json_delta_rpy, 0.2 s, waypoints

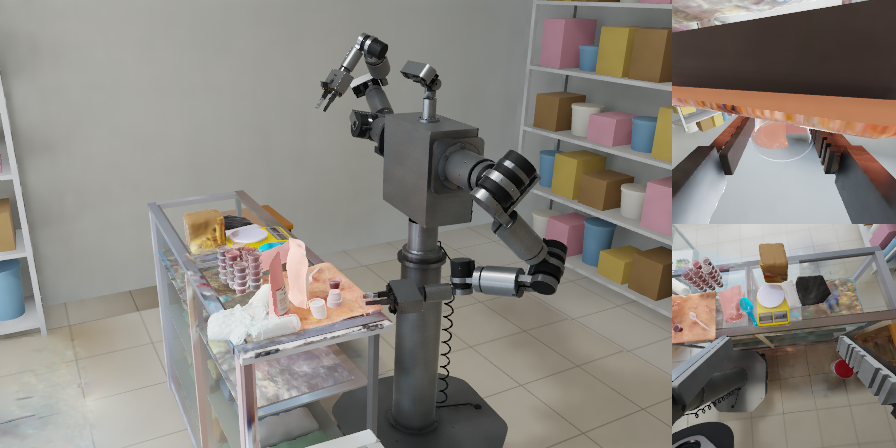R 179 -515 483, 58 2 -82, -1 -100 -3, 78. L 279 194 22, 97 -24 -6, 24 97 0, 37. Camera 952 1736 877, -32 -88 -34, -94 35 0

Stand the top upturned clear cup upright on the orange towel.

{"right": {"rotation": {"roll": 0.0, "pitch": -0.1, "yaw": 0.1}}, "left": {"position": {"x": 0.9, "y": 1.0, "z": -0.2}, "rotation": {"roll": 0.4, "pitch": -0.4, "yaw": -0.1}, "grip": 0.44}}
